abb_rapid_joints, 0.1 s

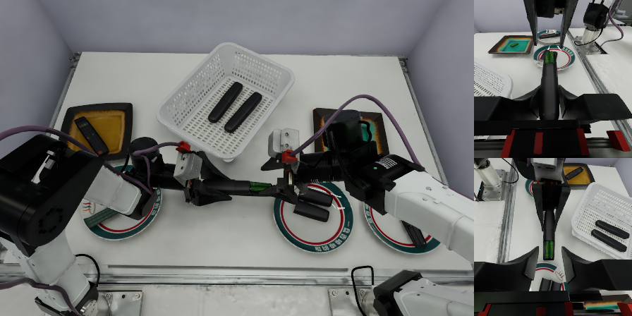R joints 25 75 42 -9 -50 -39, 242 -63 155, 11 90 -43, 99 -8 7, 50. L joints -23 113 31 70 71 10, 251 19 90, -10 -99 -6, -100 10 1, 35. Camera 1 5 707, 47 -1 -88, -2 -100 1
T_ROB_R: MoveAbsJ [25.3,74.6,42.0,-8.6,-49.5,-38.9], vmax, fine, tool0;
T_ROB_R: g_MoveTo 49.9;
T_ROB_L: MoveAbsJ [-23.4,112.5,31.3,70.4,71.5,10.1], vmax, fine, tool0;
T_ROB_L: g_MoveTo 35.2;

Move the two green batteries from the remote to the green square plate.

T_ROB_R: MoveAbsJ [22.6,74.4,34.6,11.9,-58.0,-30.9], vmax, fine, tool0;
T_ROB_R: g_MoveTo 42.6;
T_ROB_L: g_MoveTo 0.0;
